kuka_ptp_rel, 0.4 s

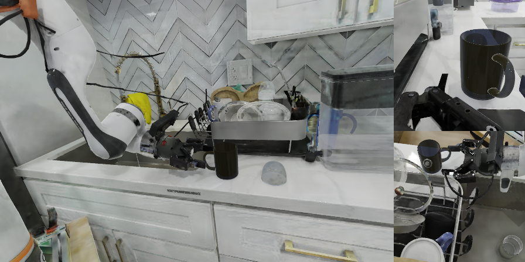R joints 12 5 8 -150 -100 106 -23, 500 -67 294, 56 -81 -19, -82 -56 -3, 87. Camera 185 -481 566, 52 78 -33, 80 -59 -12

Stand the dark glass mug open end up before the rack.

PTP_REL {A1 2.27, A2 -9.86, A3 1.72, A4 -2.16, A5 6.31, A6 0.13, A7 -7.89}
GRIP(87.2)
